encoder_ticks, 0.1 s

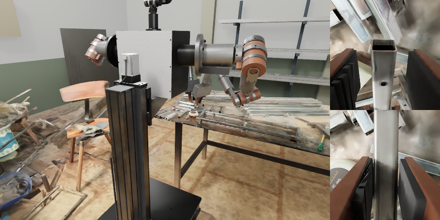R joints -51 89 65 -85 28 100 -20, 469 -47 94, 14 31 -94, 90 -43 -1, 16. L joints -139 -108 131 -57 -32 97 -126, 495 9 99, -9 -18 -98, 91 -41 -1, 29. Camera -874 -528 557, 81 46 -35, 49 -87 0
1464,3056,2787,1082,2370,3183,1815,16,465,821,3534,1395,1686,3152,620,29

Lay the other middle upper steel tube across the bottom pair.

1466,3029,2805,1083,2391,3183,1786,0,459,872,3580,1360,1626,3147,622,28
